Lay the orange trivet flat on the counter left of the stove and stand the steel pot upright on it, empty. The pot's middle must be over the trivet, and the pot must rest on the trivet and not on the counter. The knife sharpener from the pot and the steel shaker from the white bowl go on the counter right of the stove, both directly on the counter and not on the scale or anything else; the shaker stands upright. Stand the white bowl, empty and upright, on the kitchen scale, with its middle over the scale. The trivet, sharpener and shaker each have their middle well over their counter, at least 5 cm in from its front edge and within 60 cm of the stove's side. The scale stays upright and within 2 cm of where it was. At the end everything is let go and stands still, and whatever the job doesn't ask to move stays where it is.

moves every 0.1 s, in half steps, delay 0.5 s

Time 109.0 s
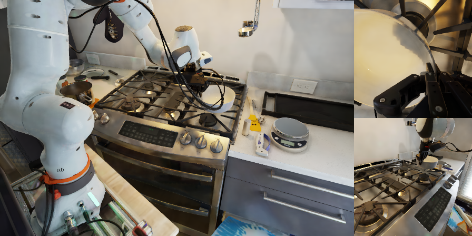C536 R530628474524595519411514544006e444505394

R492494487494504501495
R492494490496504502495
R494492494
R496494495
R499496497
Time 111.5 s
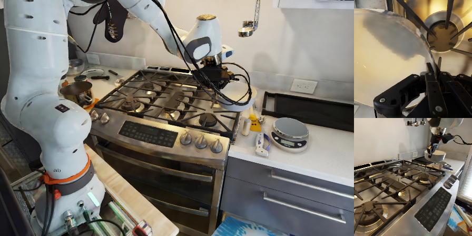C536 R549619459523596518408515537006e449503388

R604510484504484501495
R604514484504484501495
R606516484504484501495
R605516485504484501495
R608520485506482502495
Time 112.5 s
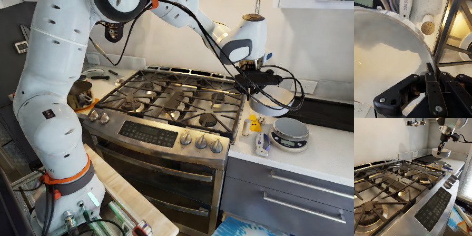C536 R581617443520596519404515523006e466513387

R583566497507488500495
R565570507509492501495
R548570515510494499495
R538562518510494499495
R534552518508494498495
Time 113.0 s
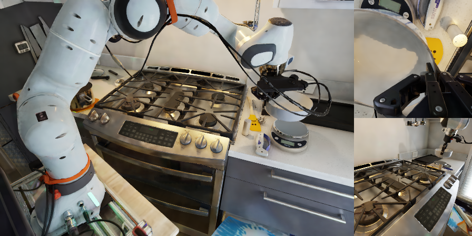C536 R598621434517596520402515515006e478524386

R531536515508494498495
R528532516509496497495
R524530514511496498495
R522532514511496498495
R523532513509496497495
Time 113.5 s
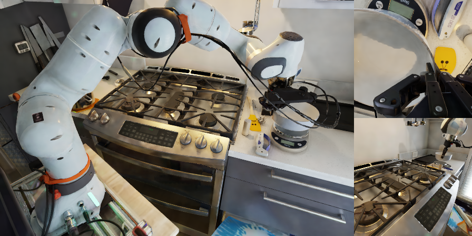C536 R604630432516597520402514513006e485533386

R523534513509496497495
R524532514509498497495
R524528514509498497495
R524522514509498497495
R523518513511498495495
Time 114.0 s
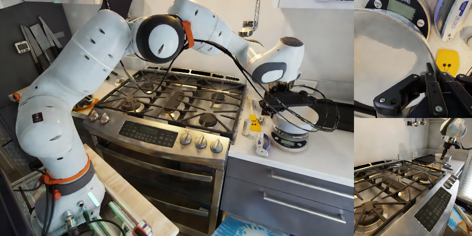C536 R605634433516597520402513513006e486536386

R523516513511498495495
R523514513511498495495
R521516512509498497495
R518514509507498497495
R513512506
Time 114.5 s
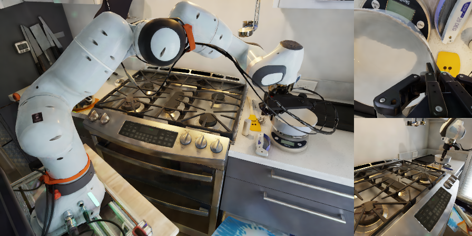C536 R605637433515597520402513512006e487538386

R508506505
R504500505
R501496503
R497496501
R496498499
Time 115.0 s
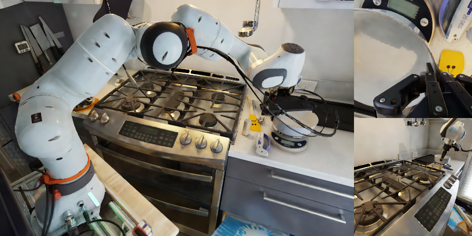C536 R607638434516596523402514512006e488539386

R497500498
R495500497
R495500497
R494500498
R494500498
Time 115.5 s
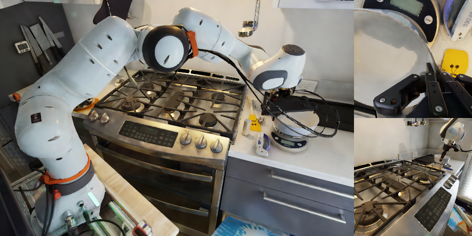C536 R609639435517596524402514512006e489541386

R494500498
R495500497500500500540
R494500498500500500540
R494500498500500500537
R494500498500500500527
R494500498500500500518
R497500498500500500508
R496500499
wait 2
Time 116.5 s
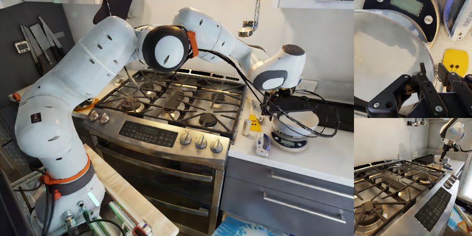C536 R609639435517596524402514512037e489541386

hold
hold
hold
hold
R495462489
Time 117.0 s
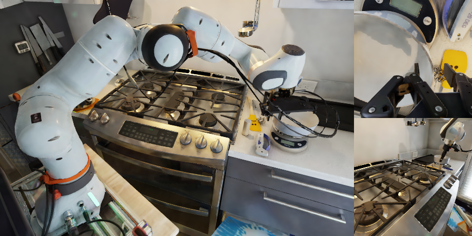C536 R608639434517596524402514512045e489540386

R489426481
R472392470499500502519
R454372460499500502519
R436376455497500505540
R423386454496498507530
R435428464496498507521
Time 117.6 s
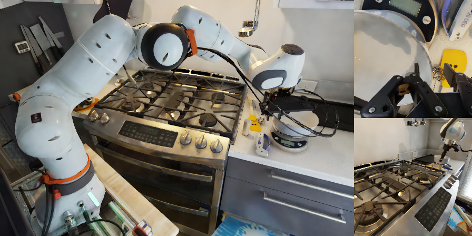C536 R608637434517595524402515512045e488538386

R451466473494498506512
R469494477492498504500
R483510482492498504500
R494510484491500503500
R500506486492500502500
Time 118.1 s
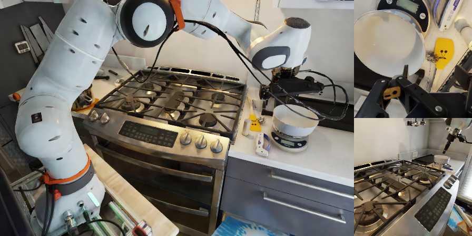C536 R602613430519594527402516513086e480523382

R501502491494500501500
R501500496
hold
hold
R503498502
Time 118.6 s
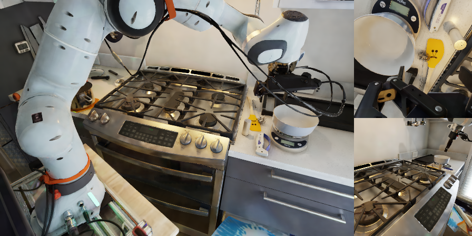C536 R598612428517595526402515512088e476518380

R503498502
R505496503
R505498503
R503498502
hold
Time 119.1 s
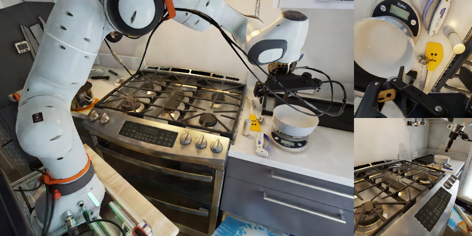C536 R598612427517596524402514511088e476518381

hold
hold
hold
hold
hold
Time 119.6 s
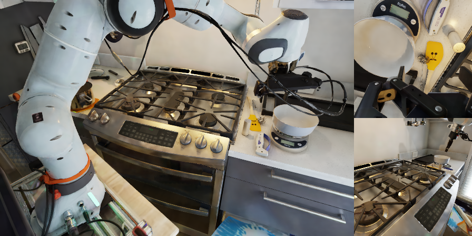C536 R598612427517596524402514512088e476518381

hold
hold
hold
hold
hold
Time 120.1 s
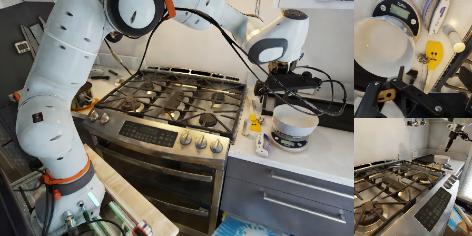C536 R598612427517596524402514512088e476518381

hold
hold
hold
hold
hold
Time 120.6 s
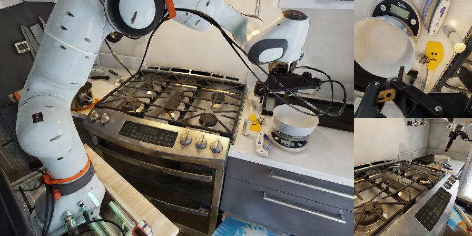C536 R598612427517596524402514512088e476518381

done
